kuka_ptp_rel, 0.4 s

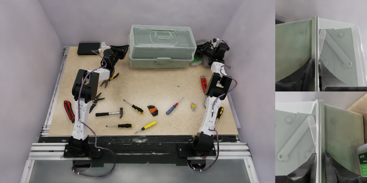R joints -18 165 137 16 -62 73, 655 -370 108, 73 68 -9, 1 -14 -99, 14. L joints -15 137 89 46 6 -83, 624 79 154, 93 -35 -5, 1 -12 99, 13. Camera -161 15 972, 48 -1 -88, -1 -100 0

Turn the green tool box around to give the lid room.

R: PTP_REL {A1 0.19, A2 -0.89, A3 0.07, A4 -1.63, A5 0.44, A6 -0.52}
R: GRIP(0.2)
L: PTP_REL {A1 0.38, A2 -0.49, A3 -1.66, A4 2.30, A5 0.38, A6 -2.19}
L: GRIP(0.5)
